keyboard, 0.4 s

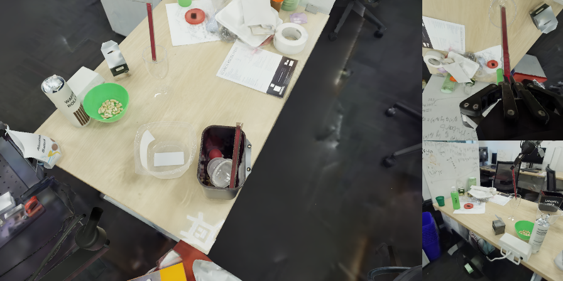R -164 450 686, 9 85 52, -98 -1 20, 6. Camera 845, 1 89 46, 100 -1 0

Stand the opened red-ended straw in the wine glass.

> f39 x6
